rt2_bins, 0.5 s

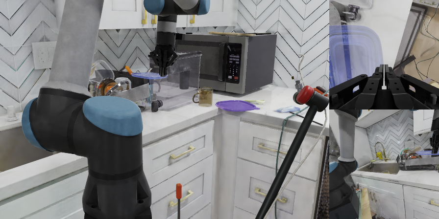R 614 -209 209, -5 9 -100, -63 -78 -4, 2. Camera -628 5 410, 95 -17 -27, -17 -98 0

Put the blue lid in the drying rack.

0 129 130 131 128 128 125 255
